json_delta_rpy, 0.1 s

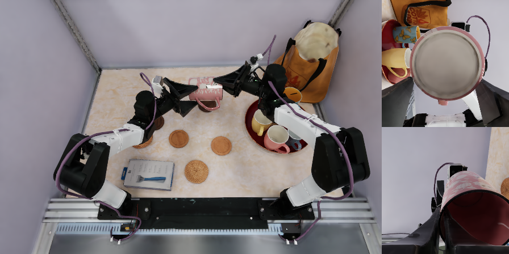R 390 -52 301, 52 85 -1, -1 -1 -100, 6. L 365 32 249, 63 -77 1, -1 0 100, 87. Camera -107 17 855, 49 4 -87, 1 -100 -4

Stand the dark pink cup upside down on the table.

{"right": {"position": {"x": 0.3, "y": 0.1, "z": 0.2}, "grip": 0.00}, "left": {"position": {"x": -1.2, "y": 1.6, "z": -0.5}}}
